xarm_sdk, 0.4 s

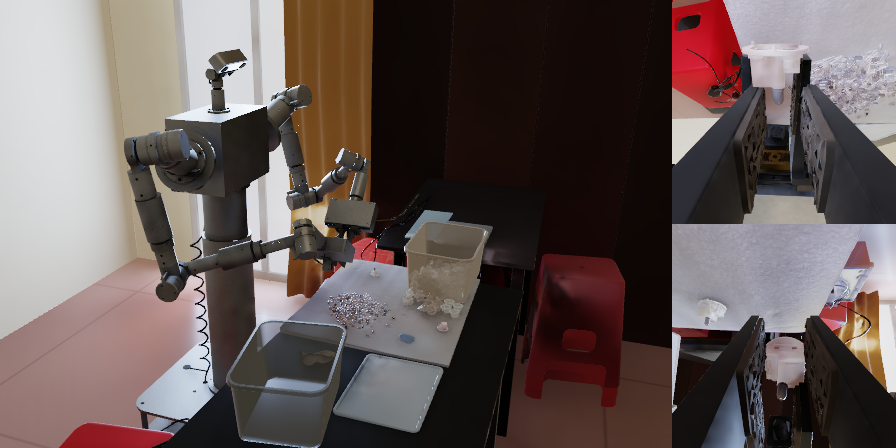R 334 7 69, 8 76 -65, -100 5 -5, 19. L 337 21 101, -1 -70 -71, 100 -2 1, 16. Camera 936 -1678 843, -32 88 -34, 94 34 0
right.set_servo_cartesian([333.8, 6.6, 68.9, -175.4, 49.5, -89.6])
right.set_gripper_position(212)
left.set_servo_cartesian([337.4, 21.0, 101.0, 179.1, 44.8, 88.3])
left.set_gripper_position(178)

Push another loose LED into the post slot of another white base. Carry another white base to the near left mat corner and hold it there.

right.set_servo_cartesian([335.9, 6.2, 69.2, -175.6, 49.4, -89.9])
right.set_gripper_position(148)
left.set_servo_cartesian([336.7, 28.1, 116.3, 179.2, 44.9, 88.2])
left.set_gripper_position(179)
